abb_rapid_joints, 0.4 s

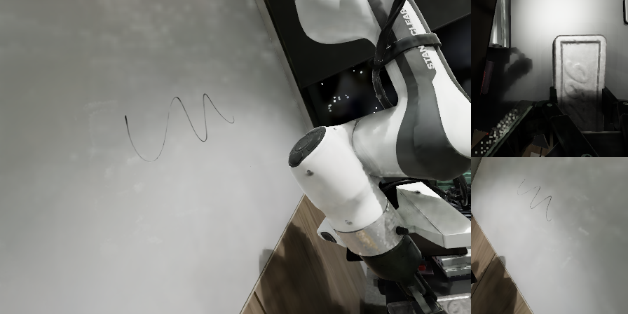R joints 3 23 33 -149 -21 153 37, 256 255 26, -24 -10 -97, -32 95 -1, 47. Camera 216 595 444, 61 -78 -18, -76 -49 -43
MoveAbsJ [3.0,22.6,33.5,-149.3,-20.7,153.1,37.0], vmax, fine, tool0;
g_MoveTo 47.0;

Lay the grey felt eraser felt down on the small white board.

MoveAbsJ [-11.2,7.6,49.4,-152.2,-1.3,143.7,22.4], vmax, fine, tool0;
g_MoveTo 6.4;
